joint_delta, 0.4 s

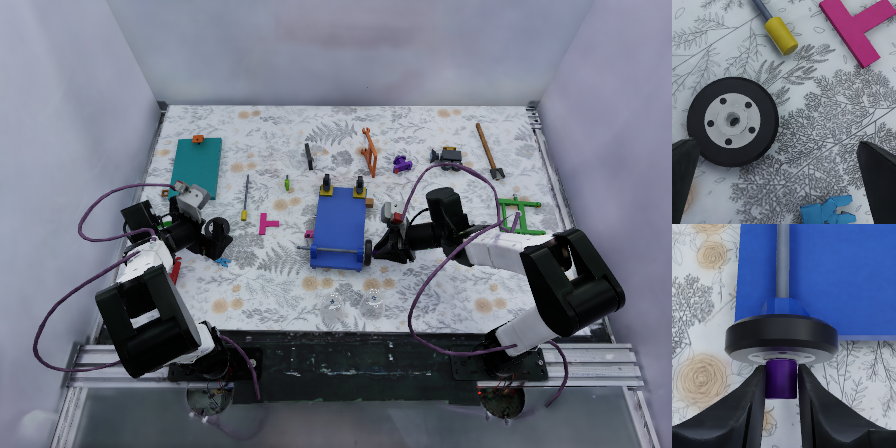R joints 25 86 33 13 -53 -33, 241 -55 66, 7 91 -41, 100 -9 -2, 17. L joints 28 75 32 -8 49 40, 299 335 69, 72 -47 -51, -53 -85 4, 88. Camera -194 36 937, 50 1 -86, 0 -100 -1

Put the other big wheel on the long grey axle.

R500500500500500500483 L529543514526500529501
